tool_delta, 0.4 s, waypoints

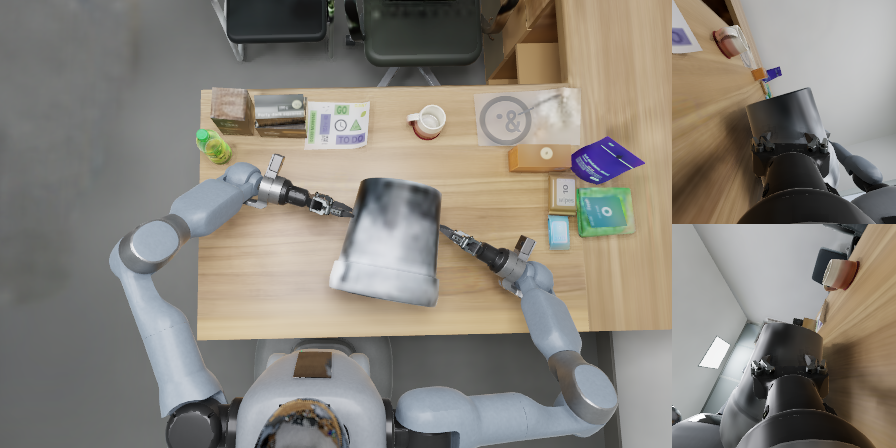R 273 1171 123, -88 -11 46, 2 96 27, 80. L 44 1164 160, 96 5 -29, -4 -95 -31, 80. Camera 2089, 0 99 11, 100 0 0

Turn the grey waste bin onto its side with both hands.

R497510496500502500498 L497489506500499499498
